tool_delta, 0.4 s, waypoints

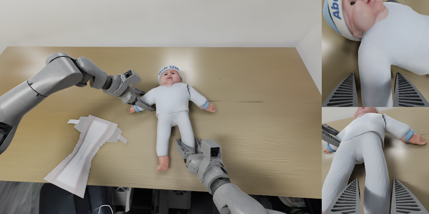R 90 620 172, -23 68 70, 97 21 11, 80. L -89 630 385, 55 83 14, 39 -11 -91, 96. Camera 653, -3 87 49, 100 4 0

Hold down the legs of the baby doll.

R501501500499500500491 L500502501500500500499
